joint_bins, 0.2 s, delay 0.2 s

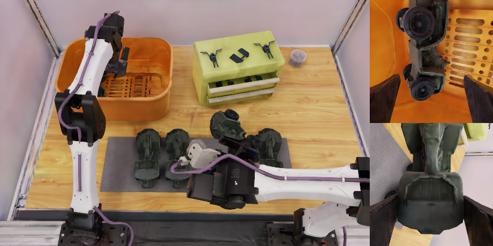R joints 81 80 62 -62 62 12, 182 -112 201, 89 -6 -45, 39 -41 82, 78. L joints -7 135 136 -66 -25 2, 515 321 146, 40 38 -83, 3 -92 -40, 84. Camera -183 21 969, 51 2 -86, 1 -100 -1

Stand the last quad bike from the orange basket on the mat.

122 122 126 130 124 149 186 128 126 125 131 129 129 254
